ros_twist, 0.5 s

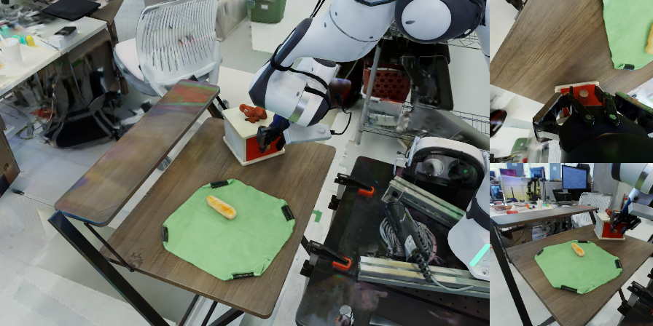R 574 -119 65, 36 -2 -93, 59 78 21, 54. Camera 204 800 874, 33 -67 -66, -90 -44 0

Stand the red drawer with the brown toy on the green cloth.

twist: {linear: {x: 0.001, y: 0.000, z: 0.000}, angular: {x: 0.00, y: 0.00, z: 0.00}}
gripper: {position: 0.054}
